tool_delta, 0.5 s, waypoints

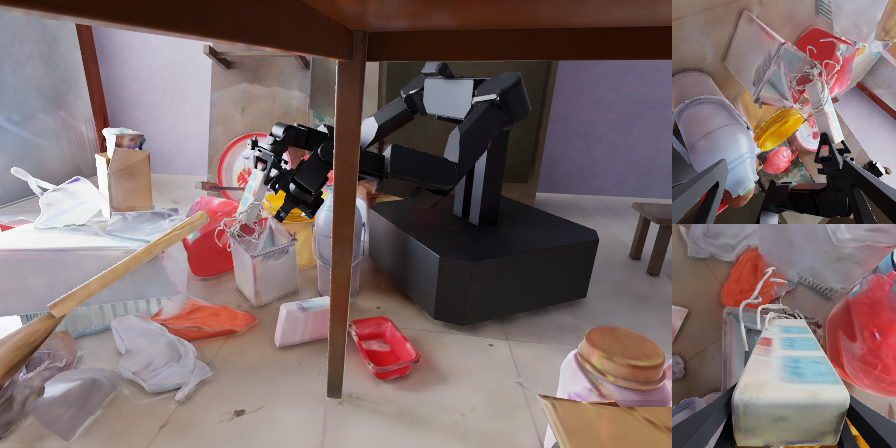R -244 330 1336, -44 86 -27, -66 -11 74, 62. L -118 322 1045, -37 60 71, -79 -60 10, 85. Camera 731, 0 34 94, 100 0 0

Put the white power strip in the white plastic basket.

R501520514499489516482 L501498501500500499501
